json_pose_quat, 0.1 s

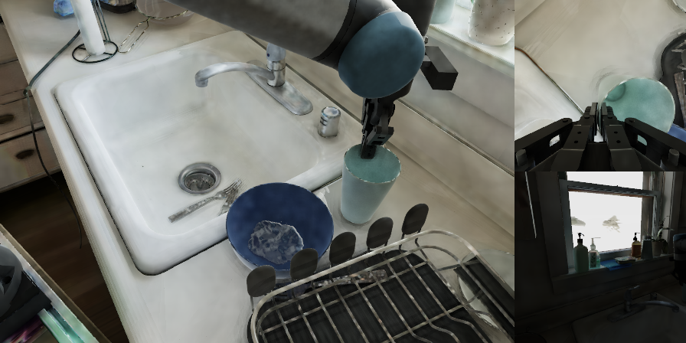R 547 -353 129, -11 -7 -99, -81 -57 13, 4. Camera 78 -499 557, 53 43 -73, 63 -77 0
{"arm": {"position": [0.547, -0.353, 0.129], "rotation": [0.057, 0.884, -0.463, -0.031], "gripper": 0.004}}

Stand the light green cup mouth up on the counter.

{"arm": {"position": [0.545, -0.353, 0.123], "rotation": [0.056, 0.884, -0.463, -0.032], "gripper": 0.034}}
